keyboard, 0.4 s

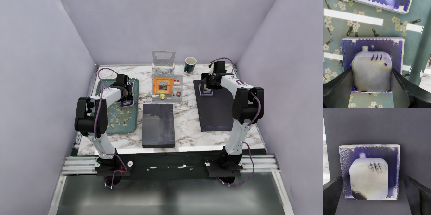R 326 789 609, -4 82 57, 100 1 5, 88. L -240 806 523, -13 83 54, 98 1 21, 51. Camera 851, 0 87 49, 100 0 0

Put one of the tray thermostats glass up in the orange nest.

R> r24 s1 x1 L> a1 r25 x19
